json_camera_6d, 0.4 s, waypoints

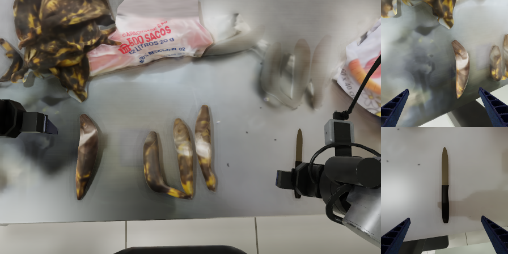R 226 99 820, -9 -2 100, 99 12 9, 103. L -279 5 744, 30 12 95, 95 0 -30, 103. Camera 856, 11 -26 -96
{"right": {"position": [0.226, 0.099, 0.820], "rotation": [0.124, -0.992, -0.006, 0.988, 0.123, 0.088], "gripper": 0.103}, "left": {"position": [-0.279, 0.005, 0.744], "rotation": [0.039, -0.992, 0.117, 0.953, 0.001, -0.304], "gripper": 0.103}}

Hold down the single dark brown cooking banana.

{"right": {"position": [0.226, 0.099, 0.820], "rotation": [0.125, -0.992, -0.006, 0.988, 0.124, 0.089], "gripper": 0.103}, "left": {"position": [-0.190, 0.011, 0.780], "rotation": [-0.024, -0.902, 0.432, 0.995, -0.064, -0.079], "gripper": 0.103}}
